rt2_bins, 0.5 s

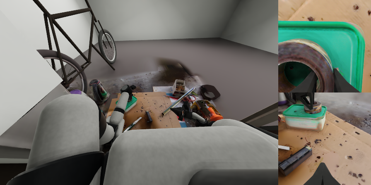R 388 -191 166, 58 79 -21, 81 -59 0, 0. L 569 149 103, 23 -22 -95, -69 -72 -1, 19. Base. Camera 62 58 696, 70 0 -71, -3 -100 -3

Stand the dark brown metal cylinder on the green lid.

0 128 128 128 128 128 128 255 128 128 129 128 126 128 152 128 128 128
